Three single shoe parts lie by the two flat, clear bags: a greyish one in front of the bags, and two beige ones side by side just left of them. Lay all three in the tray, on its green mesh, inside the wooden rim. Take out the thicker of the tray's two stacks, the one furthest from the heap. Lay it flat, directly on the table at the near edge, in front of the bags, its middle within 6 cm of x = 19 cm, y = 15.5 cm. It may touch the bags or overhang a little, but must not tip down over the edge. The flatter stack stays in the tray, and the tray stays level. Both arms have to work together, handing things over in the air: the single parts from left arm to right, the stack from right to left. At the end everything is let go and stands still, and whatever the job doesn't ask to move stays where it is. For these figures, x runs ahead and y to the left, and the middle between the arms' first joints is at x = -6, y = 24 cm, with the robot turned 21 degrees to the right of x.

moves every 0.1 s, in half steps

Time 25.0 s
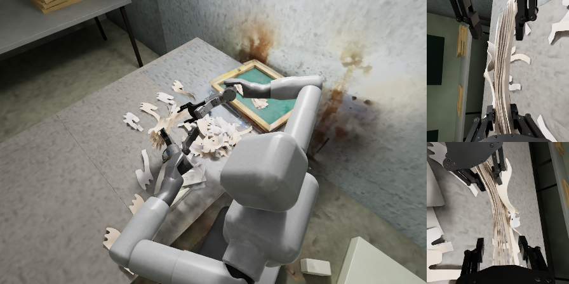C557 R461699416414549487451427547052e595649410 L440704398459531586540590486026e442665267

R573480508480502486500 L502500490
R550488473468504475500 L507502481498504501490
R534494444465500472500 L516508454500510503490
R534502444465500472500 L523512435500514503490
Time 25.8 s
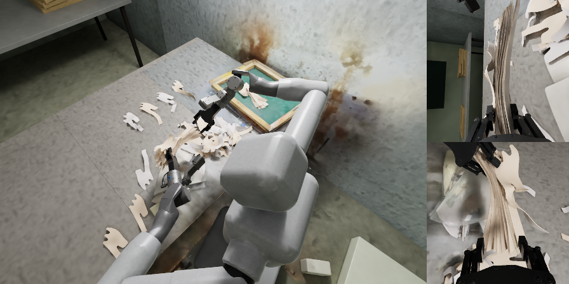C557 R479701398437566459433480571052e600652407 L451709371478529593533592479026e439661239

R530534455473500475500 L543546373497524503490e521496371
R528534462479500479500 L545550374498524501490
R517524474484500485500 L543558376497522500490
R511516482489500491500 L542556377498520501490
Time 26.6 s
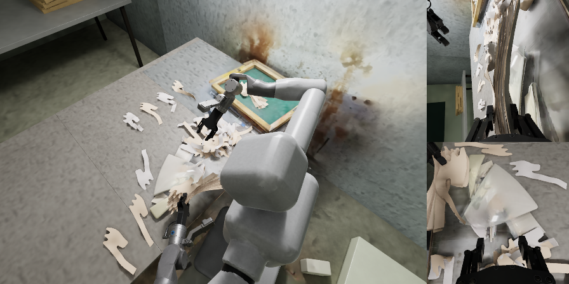C557 R484706391446567449431500573052e598651408 L470728326507530595520593469026e455660199

R503504497 L514530449498506501490
R502504499 L508520469
R502504499 L504508486
L502504493
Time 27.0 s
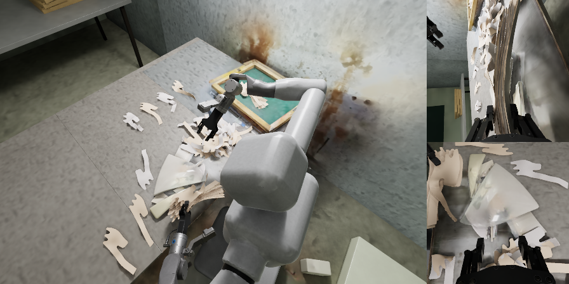C557 R484706391446567449431500573052e598651408 L471732320509531595519593468025e459660195

hold
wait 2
L500510500502502499490
L500518503
L500538503
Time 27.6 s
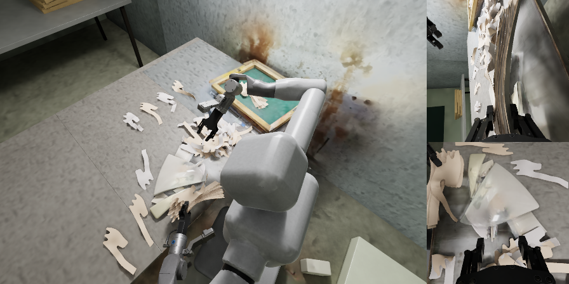C557 R484707391446567449431500573052e598651408 L471734321510530595519593469025e458662196

L501550504
L501558502e487538522
L503556500e493540519
L500542500
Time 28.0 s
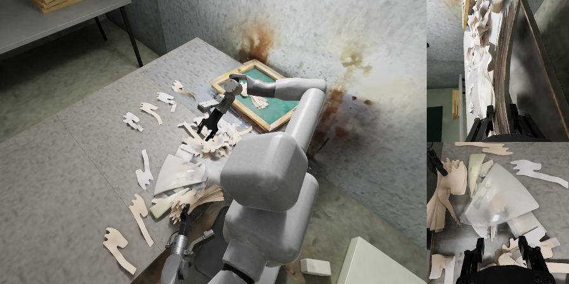C557 R484707391446567449431500573052e598651408 L471744321510530595520593469025e455667201

L501528502
L498514501501502502527
L498504501501502502527
L498500501500500500522
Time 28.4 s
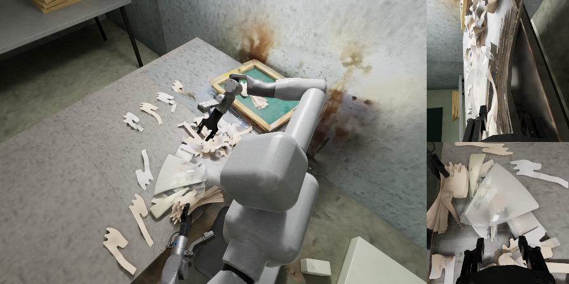C557 R484707391446567449431500573052e598651408 L471747321510530595519593469047e454669202

L500500503500500500506
hold
hold
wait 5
L502500487
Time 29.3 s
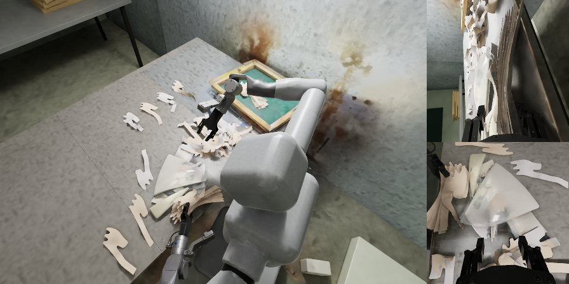C557 R484707391446567449431500573052e598651408 L471747321510530595519593469051e455669202

L503500476
L509494450
L515490432
L502450429500498497500
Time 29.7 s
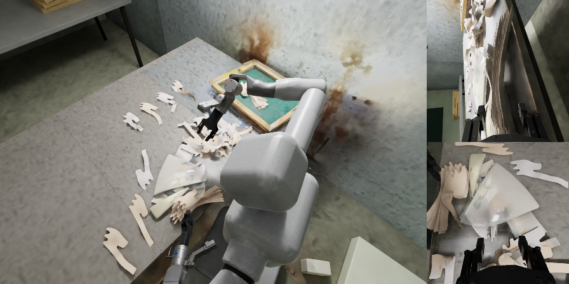C557 R484707391446567449431500573052e598651408 L473745311511530595519593468051e461664195

L489408438500496497500
L462414462498482486495
L440442480498468473495
L440468491495464467500
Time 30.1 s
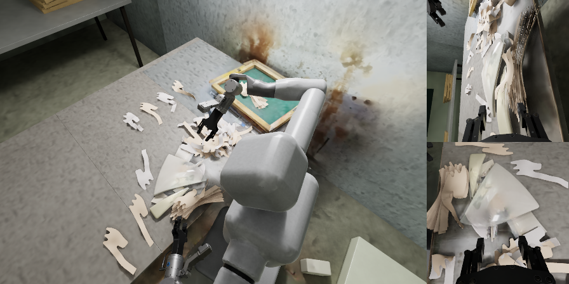C557 R484707391446567449431501573052e598651408 L465732303501532595538588470047e475655182

L444484496494464466500
L445490497495464467500
L442492497495464467500
L444494496494464466500
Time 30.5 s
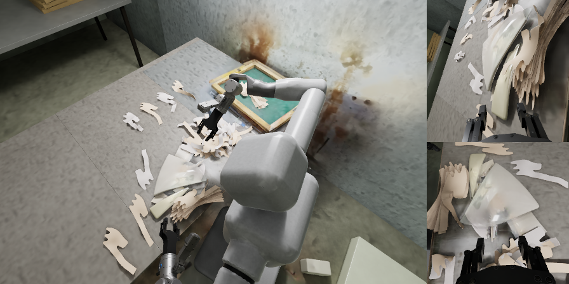C557 R484707391446567449431501573052e598651408 L453732302484539591566572481047e478654181

L444496496494466466500
L444498496495466467500
L442498494494464468500
L449502493494464468500
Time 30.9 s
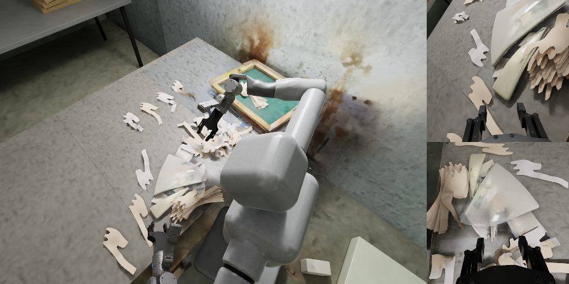C557 R484707391446567449431501573052e598651408 L440733299472549582586552499047e479654181

L454502495495466467500
L458506494495466467500
L457506493494466468500
L459510493494466468500
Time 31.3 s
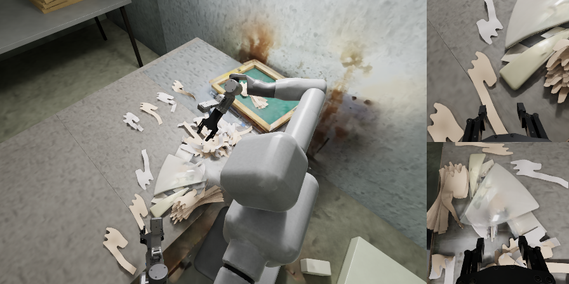C557 R484707391446567449431501573052e598651408 L432736297466561571594528520047e475655182

L459510493494464468500
L464514489494464468500
L467514489495466470500
L471512491495472476500
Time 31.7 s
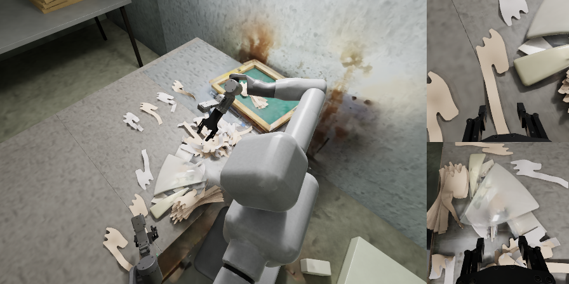C557 R484707391446567449431501573052e598651408 L426740295466573560590506543047e470655186

L475508492496478480500
L483504496497486487500
L486502496498490494500
L492500499e500510500
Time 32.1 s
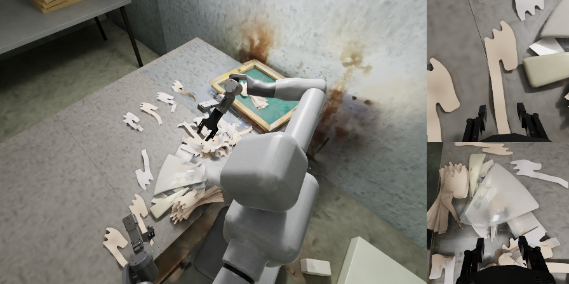C557 R484707391446567449431501573052e598651408 L424741294467577555585499552047e467656188

L494500500e503510497
hold
L500502497
L497500497
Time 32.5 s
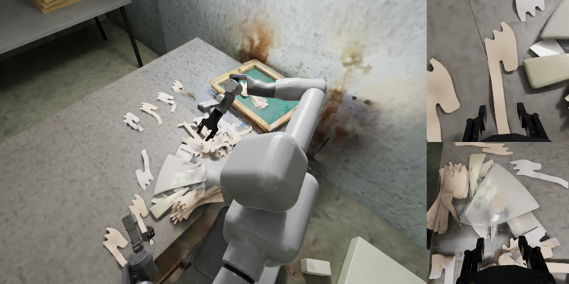C557 R484707391446567449431501573052e598651408 L423741294467577555585499552047e467657188

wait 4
L498508501
L497516503
L494538505
L494554508
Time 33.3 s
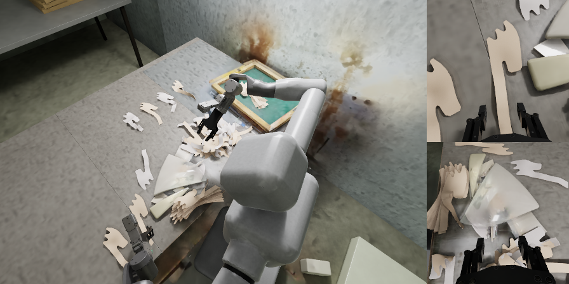C557 R484707391446567449431501573052e598651408 L422745295466576555585500552047e465658189

L497554505
L500546503
L501534502
L503526500
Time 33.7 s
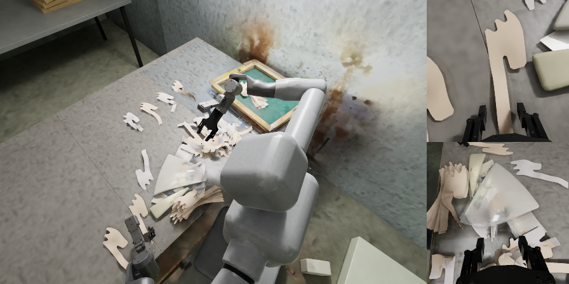C557 R484707391446567449431501573052e598651408 L421753295467577555585500552047e462660192

L503514500500500500460
L502506499500500500460
L503504500502500499466
L503502500502500499481
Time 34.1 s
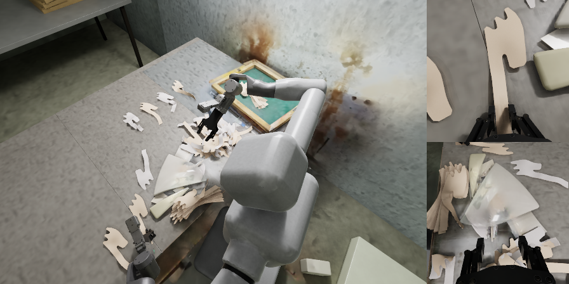C557 R484707391446567449431501573052e598651408 L421754295466576555585500553020e462661193

L503502500500500500481
L503502500500500500481
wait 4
L500490500
L500480500
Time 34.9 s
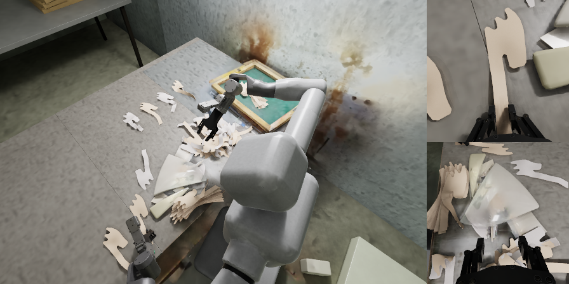C557 R484707391446567449431501573052e598651408 L422754295467577555585500553020e462660192

L498452501
L495426504
L496394511503502503490
L499376517503504503490
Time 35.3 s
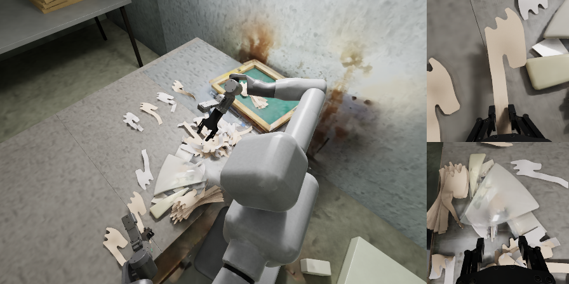C557 R484707391446567449431501573052e598651408 L423740295468578554585499552020e465657190

L515396561503522503490
L531424597503538503490
L545454620504548502490
L545470622503550503490
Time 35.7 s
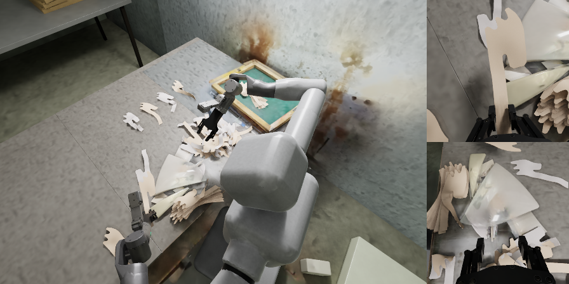C557 R484707391446567449431501573052e598651408 L431727313484577562596499527020e458657197

L552482622501550502490e430524587
L555482622501550502490e435526596
L561484619502550499490
L561482614501550502490
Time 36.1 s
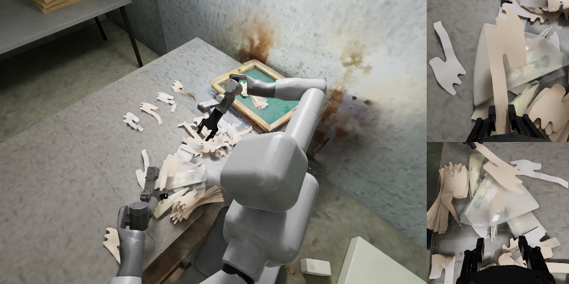C557 R484707391447567449431501573052e598651408 L444725337507577564600499490020e445660216

L558482611501548502490
L560484607500550500490
L559482605501550502490
L558482604501548502490e488494627
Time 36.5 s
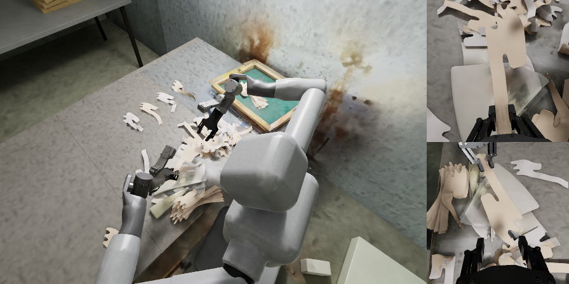C557 R484707391447567449431501573052e598651408 L457722357529577557589499455020e439658240

L555484595501548502490e498496626
L556482592502546499490
L543486577501538502490
L531488563500530503490
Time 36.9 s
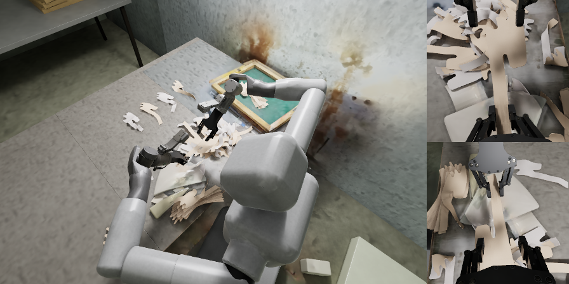C557 R484707391446567449431501573052e598651408 L468720373545577545571499430019e440656263

L520492541500518500490
L512492529501510502490
L502496511
L500496506
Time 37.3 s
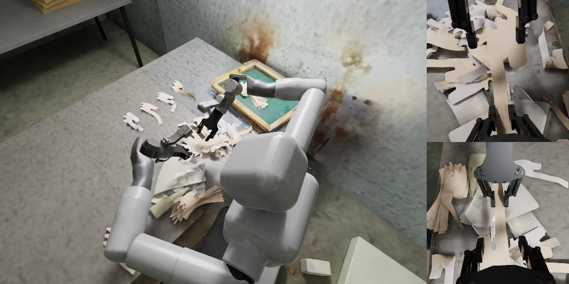C557 R484707391447567449431501573052e598651408 L471719378548577542566500425019e442655270

L497496503
L497496503
hold
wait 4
R493506495
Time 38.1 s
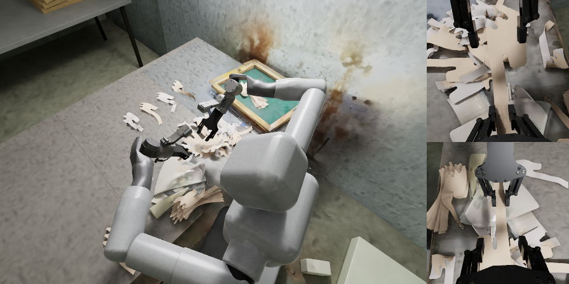C557 R484707391446567449431501573052e597651409 L470719378548577542566500425019e442655270

R487514490
R475532477
R463544466
R467552465
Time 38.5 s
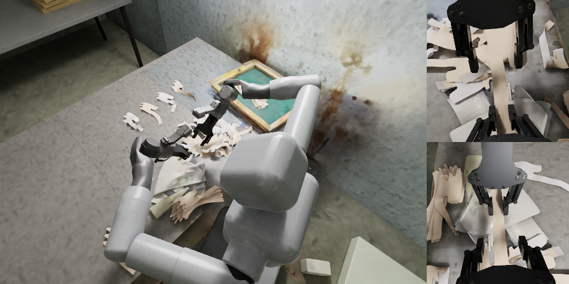C557 R478713387446567449432500573052e592648411 L470719378548577542566500425019e442655270

R474552470
R485544479
R491532487
R496516495500500500460
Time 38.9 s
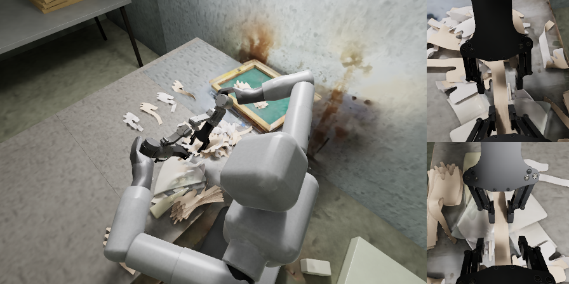C557 R474720383446567449431500573046e586646413 L470719378548577542566500425019e442655270

R499506498500500500460
R500502500500500500460
R500502500500500500479
R500502500500500500480
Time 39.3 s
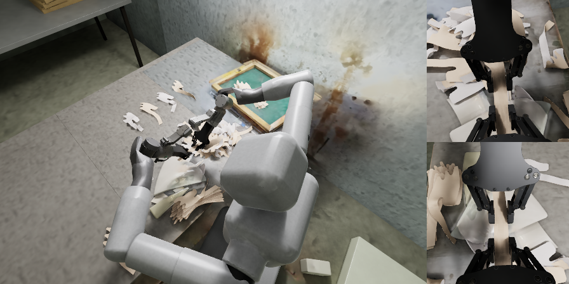C557 R474720383446567449431500573021e585646413 L470719378548577542566500425019e442655270

R500500500500500500480
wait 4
L500500500500500500520
L500500500500500500520
L500500500500500500517
hold
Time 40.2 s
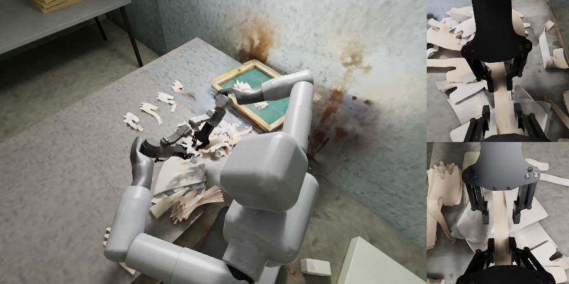C557 R474721383446567449431500573021e585646413 L470719378548577542566500425037e442655270

hold
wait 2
L497492497500500500508
L493482492500500500508
L483456483500500500506
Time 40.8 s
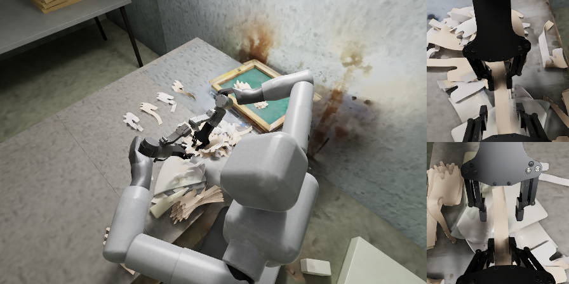C557 R474721383446567449431500573021e585646413 L469716377548577542566500425045e442654268

L476438476
R507500508500504500490 L458440454500482500500
R514498517500508500490 L447450432500468500500
R528494539500520500490 L442480415500458500500
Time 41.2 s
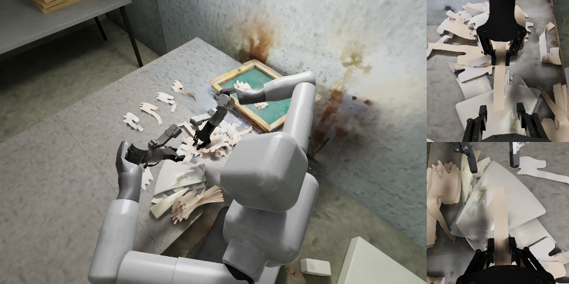C557 R477721385445568451435501576021e590648412 L460706367540577549578500437046e439650255

R540492555500530500490 L450504414502452499500
R557488578500540503490 L453522406502450499500e502552371
R567482593500548503490 L455524404500452500500e515554376
R576482601500552503490 L455524402500452497500
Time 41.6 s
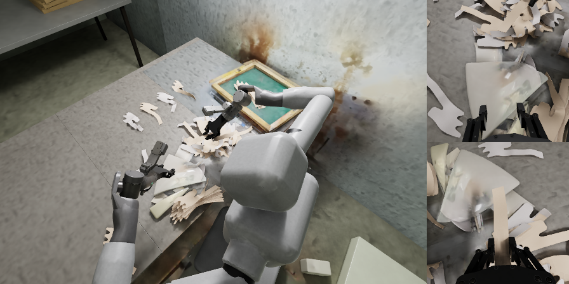C557 R489719402433568470459501591021e609658400 L449709349520577561595500469046e440657229

R580480602500552503490 L452526401500450497500
R589484603500554503490e574566402 L450532396499448498500
R593488602500554500490e560560404 L451534394499450498500
R593486599500554503490 L450536390499450498500
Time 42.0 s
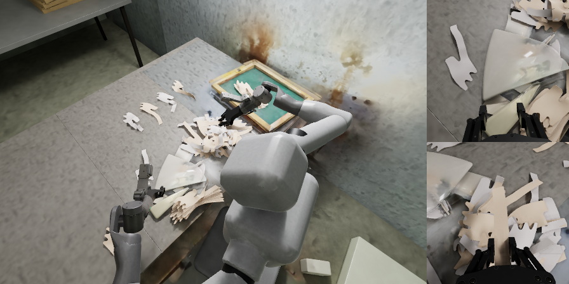C557 R507717423427568496496501600021e623669382 L437715329497577564600499506046e449662208

R598486598500552503490 L450538390500450500500
R606492596500554500490 L452540386500450500500
R611494595500554500490 L452544380499450498500
R611496589501552502490 L455548378496450498500
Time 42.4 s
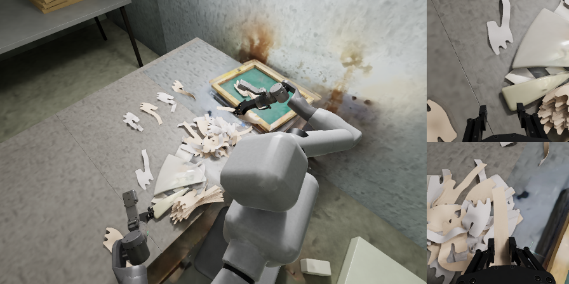C557 R527715442430568524532500595021e629675368 L425722306473576559591500541046e463659191

R614498586500552500490 L459550376497448497500
R616498582500554500490e498540452 L464552375499448498500
R616496582501554502490e492544460 L468556371499450498500
R616496579500554503490 L477556375497452497500
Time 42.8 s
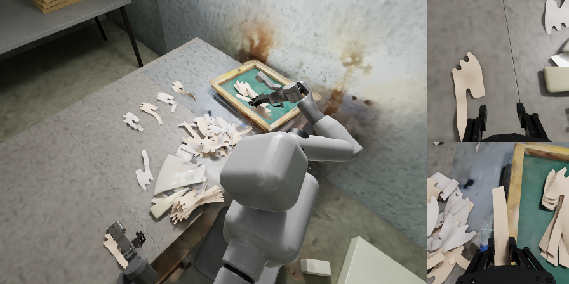C557 R551715459444568548565500576021e628682359 L416731282454576546570500571046e476653182

R619498577500552503490 L478556376497454497500
R619500574501552502490 L485546400497462497500
R622502571501554502490 L486540414497468497500
R617502568501552504490e480532507 L491526444499478498500
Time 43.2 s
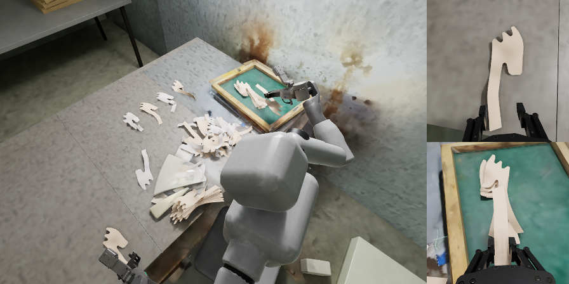C557 R576716474466568565588500547021e624690357 L412739264445576533550500586046e482649179

R614502565501550504490e479526515 L496520461499486498500
R600504554500542500490 L500510482500494500500
R576500545501534502490 L501506489e497490503
R547498530500522503490 L502504496e495492504
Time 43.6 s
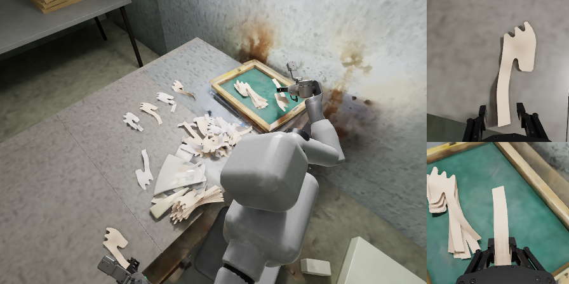C557 R595717484485567572598500520021e621694360 L412741260443576530547500588046e482648179

R530500519500514503490e508486509 L502504499
R513498510e515480503
R510504499
R502504499
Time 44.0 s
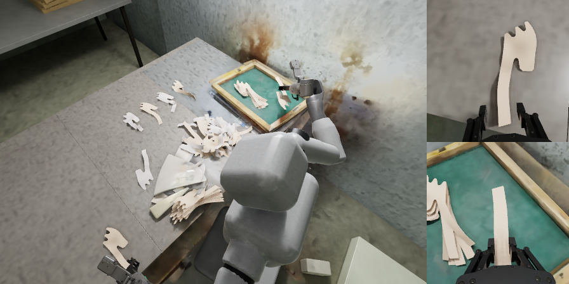C557 R597716486488567573599501516021e621693362 L412741260443576530546500589046e482648179

hold
hold
hold
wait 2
R501510504 L501504502
